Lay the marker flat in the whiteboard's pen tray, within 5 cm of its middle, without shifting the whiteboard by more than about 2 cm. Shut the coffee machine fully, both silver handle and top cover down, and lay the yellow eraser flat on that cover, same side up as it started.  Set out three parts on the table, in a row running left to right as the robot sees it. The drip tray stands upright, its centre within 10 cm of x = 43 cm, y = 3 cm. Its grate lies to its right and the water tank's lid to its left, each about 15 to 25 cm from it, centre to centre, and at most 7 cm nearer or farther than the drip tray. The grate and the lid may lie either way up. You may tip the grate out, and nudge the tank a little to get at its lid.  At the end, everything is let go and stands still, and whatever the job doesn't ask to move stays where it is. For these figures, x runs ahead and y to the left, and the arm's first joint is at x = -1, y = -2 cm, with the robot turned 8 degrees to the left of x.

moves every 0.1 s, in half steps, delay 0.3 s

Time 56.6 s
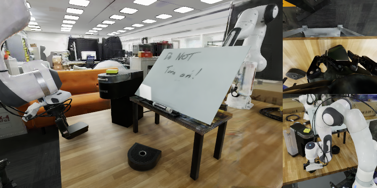C517 R409592400519597512449500586084e388434340

R517512529501500494514
R517508529503500495500
R518508527503500495500
R518508527501500494500
R515510522501500494500
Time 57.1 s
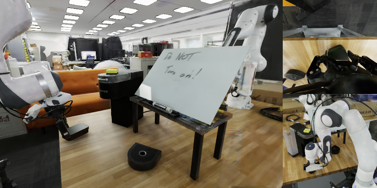C517 R409594400519597512449500586086e388435341

R508508517
R504506507
hold
hold
R501500496
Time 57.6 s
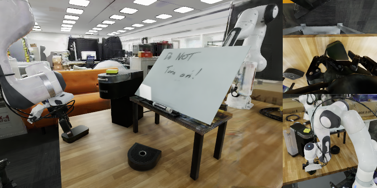C517 R411595403521597513449500586088e387437343

R501500494
R501500494
R501500494
R501500494
R501500494
R501500494
R501500496
R501500496
R501500496
R499500496
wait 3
R506458493499506498500
R511416488497512497500
R540392473493524496475
R566378459491528496475
R582394445489526495478
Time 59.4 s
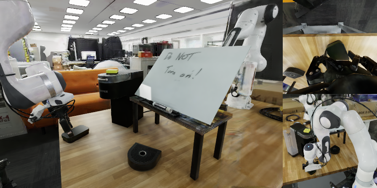C517 R413594403524596510452503588088e387435341

R584416439491524496487
R575440441490520498500
R568456443492520498500
R569464447494518499500
R571466448495518497500
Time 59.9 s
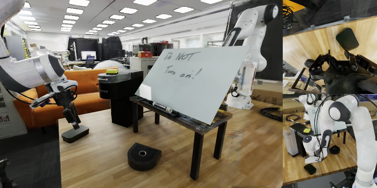C517 R426580395531595499469511594063e390427330

R573468448497518497500
R575470449499518496500
R574470451500518494500
R576474451502518492500
R580476454504518491500
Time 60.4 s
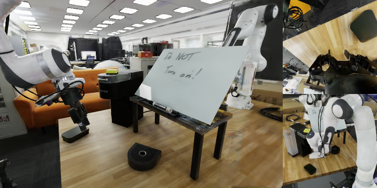C517 R440576384535593489483518597063e393424325

R580478454506518491500
R583482457509516490500
R584484462511516490500
R583488465513516491500
R585496474515514491500
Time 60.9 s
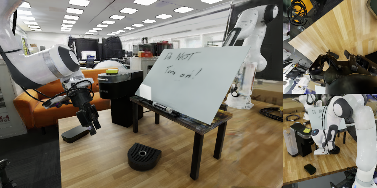C517 R456574373538591483497520598063e395424323

R588502479517512490500
R591508484517512490500
R596516489519512490500
R597520494519512490500
R594522497517512490500
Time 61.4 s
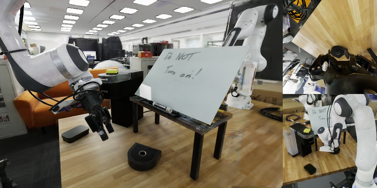C517 R473573362544588481511516598063e399425322

R573520504514508493500
R561524511512506493500
R552526515512506493500
R546526516512504493500
R541526517512504495500
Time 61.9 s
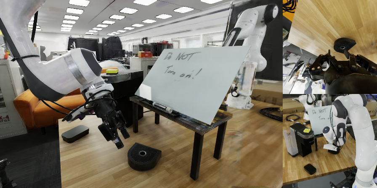C517 R486575356548586482521509597063e404429326

R534522519511502497500
R530518520509502496500
R528514521509500498500
R526512521509500498500
R524512520509498498500
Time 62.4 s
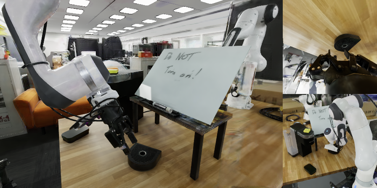C517 R492579355551584481527505596063e407433331

R522512520509498498500
R515508520508498500500
R511506523506496500500
R508504527506496501500
R506502526506494501500
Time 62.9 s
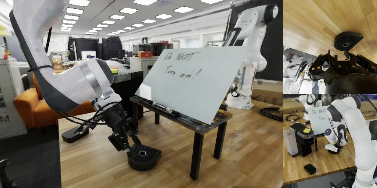C517 R495581354552583481529503596063e408435334

R506500524506494501500
R504500524508494502500
R504500517506496501500
R503502511
R503502505
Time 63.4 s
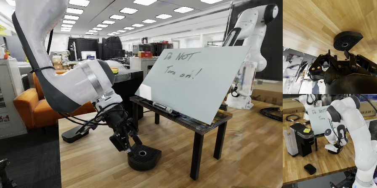C517 R496582355552583482529502596063e408436334

hold
hold
hold
hold
hold
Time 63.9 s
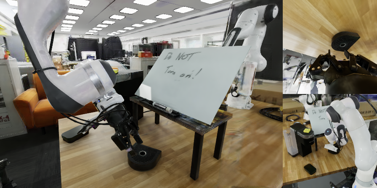C517 R497582357552584485528500596063e408438335

R503516497
R507530496
R510540494
R511544497
R513540499
R512532501
R510522502
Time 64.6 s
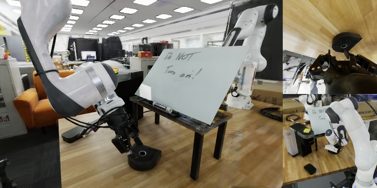C517 R497585356552584485528500596063e409440337

R508518502
R506518501
R504520501
R502520500
R502516500
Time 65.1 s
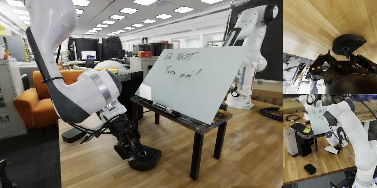C517 R498590356552584485528501596063e411445341

R501510502
R501506502
R500504502
hold
hold
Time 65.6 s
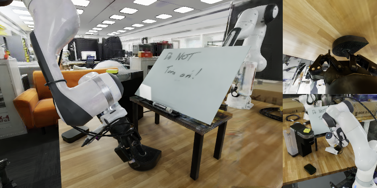C517 R499592356552584485527501596063e411447343

R498502500500500500476
R498502500500500500476
R498502500500500500479
R497504497500500500488
R497504497500500500489
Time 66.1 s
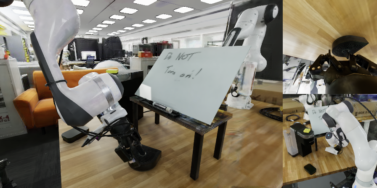C517 R499592356552584485528500596056e411447343

R497504497500500502489
R497504497500500502489
R497504497
R497504497
R499504498
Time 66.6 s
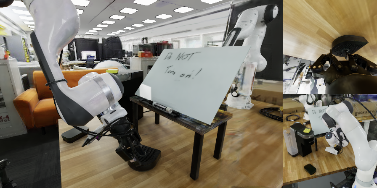C517 R499592356553584485527500596050e411447343

R497504497
R499494498
R499486498
R469484507500512502490
R439482513500522502490
R428482517498524501490
R406482521498528501490
R396482521498532501490
R405482515498528501490
R401482516498530501490
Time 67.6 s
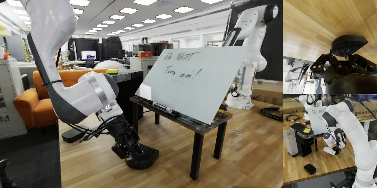C517 R495592359551584481536499593050e409445343

R397482515498534501490
R409482510498532501490
R403482515498532501490
R401482514498534501490
R410482512498532501490
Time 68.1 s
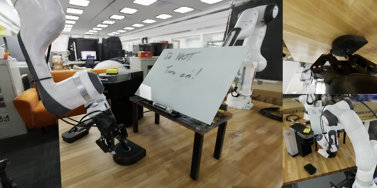C517 R478592364546584471555499584050e403441342

R417490512498530500490
R428496508498526500490
R438500507498522500490
R453500505498516500490
R465500501498512501490
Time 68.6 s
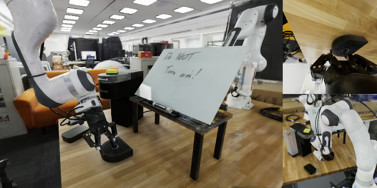C517 R466592368540584464567500574050e399440342

R471500499498508501490
R474500497498506501514
R476500498498506501514
R476500498498506501514
R480498499498504501506
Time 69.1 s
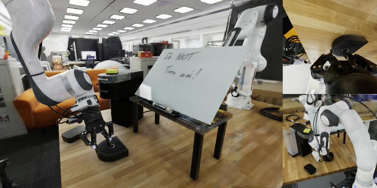C517 R462592369538584462572499570049e398440343

R488494499
R494492499
R498492500
R500492498
R502492499
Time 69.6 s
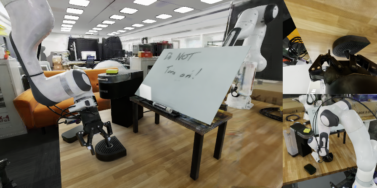C517 R459593368537584460573501569063e397440343

R502492500
R502492500
R502468500
R504444501
R502448500
R500460500
R497478495
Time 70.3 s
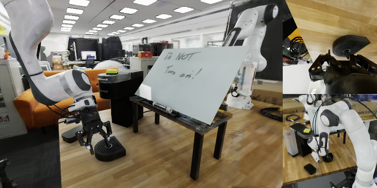C517 R459592368537584459573501568063e397439343

R497492495
R499498496
hold
hold
hold
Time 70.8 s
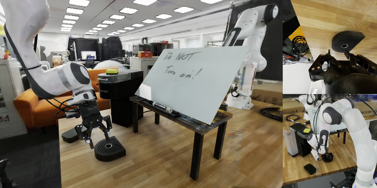C517 R459586369537584460574500567063e396435339

hold
hold
hold
hold
hold
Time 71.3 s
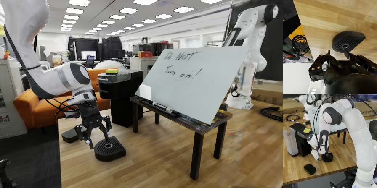C517 R459586368537584459573501568063e396435339

hold
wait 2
R484476483512500511500
R469452467521498524500
R449426442529496532525
R433404421532496537525
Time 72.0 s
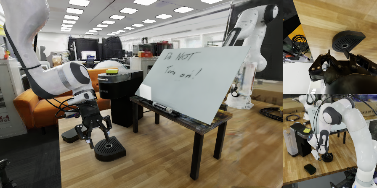C517 R459586368536584460573501568063e396434337

R423394406534496538522
R412392401536494536513
R409396403538494537505
R411398405540494537500
R432412419543494536500
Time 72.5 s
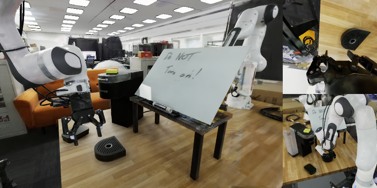C517 R450575357519594472571506570085e395422317

R450424429543494536500
R491454454541494535500
R526478480538494537500
R558506507529494530500
R580528525521494524500
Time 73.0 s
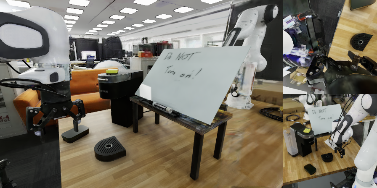C517 R437561342495600495567507574087e387413283

R599542533510494517500
R589540523498494508500
R599546523493494504500
R600550528495494505500
R607556534498494508500
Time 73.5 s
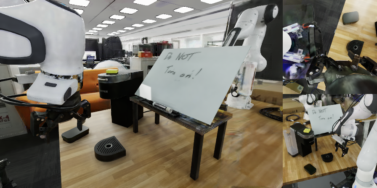C517 R443562344474594521564501577087e392415285

R592548521495494505500
R592554521495494505500
R590560527496494507500
R594564534501496511500
R578554524499496510500
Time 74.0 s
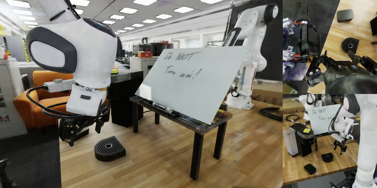C517 R455568350470593523562501578087e399419310

R580560525499496510500
R577564530501496511500
R575564536503496513500
R569562530503498513500
R558560525505498514500
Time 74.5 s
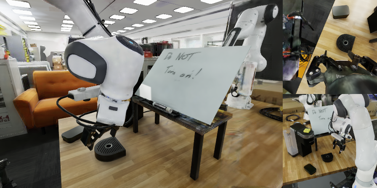C517 R465574355466591526561500579087e406428324

R548556523505498514500
R538552520505498514500
R532546519505498514500
R527542515505498514500
R524538512503498511500
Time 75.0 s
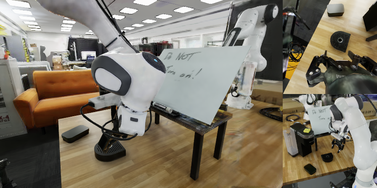C517 R474580361461587530560499580087e415438331

R520536511503498511500
R518536511503500511500
R518534511503500511500
R515532506501500511500
R512528501500500508500
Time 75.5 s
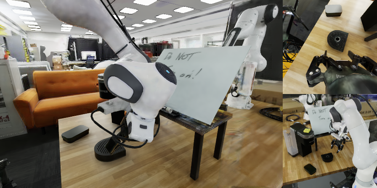C517 R477584364457584533558498581087e420443333

R508526500498500508500
R504524499498500508500
R504522499498500508500
R505522497498500508500
R505520495497502505500
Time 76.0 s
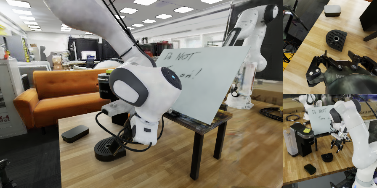C517 R479585365456583534558498581087e423446333

R503516495
R501508496
hold
R498494501
R498492501
